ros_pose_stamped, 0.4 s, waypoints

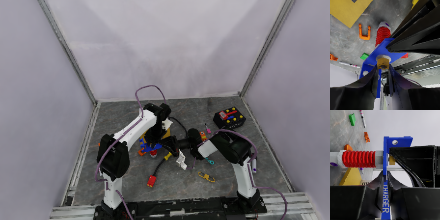R 297 84 126, -19 98 0, -3 -1 100, 6. L 281 128 147, 1 6 -100, -64 -77 -5, 22. Camera -123 67 893, 65 -2 -76, -5 -100 -2
right_pose: {position: {x: 0.2968, y: 0.0842, z: 0.1256}, orientation: {x: 0.078, y: -0.702, z: -0.705, w: 0.059}}
right_gripper: {position: 0.0060}
left_pose: {position: {x: 0.2813, y: 0.1285, z: 0.1470}, orientation: {x: -0.941, y: 0.338, z: 0.003, w: 0.029}}
left_gripper: {position: 0.0218}

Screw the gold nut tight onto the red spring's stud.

right_pose: {position: {x: 0.2970, y: 0.0834, z: 0.1254}, orientation: {x: 0.078, y: -0.702, z: -0.705, w: 0.061}}
right_gripper: {position: 0.0000}
left_pose: {position: {x: 0.2822, y: 0.1240, z: 0.1469}, orientation: {x: -0.771, y: 0.636, z: -0.009, w: 0.033}}
left_gripper: {position: 0.0000}
